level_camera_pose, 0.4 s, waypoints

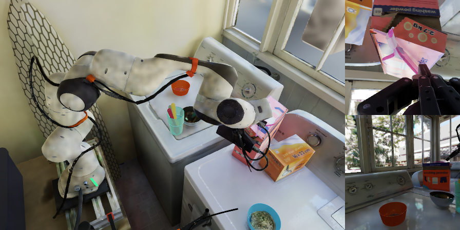R 322 633 631, 50 65 57, -75 -2 66, 0. Camera 899, 0 70 72, 100 0 0
R580658408550565557425498566000

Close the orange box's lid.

R577664410549570551428500569000
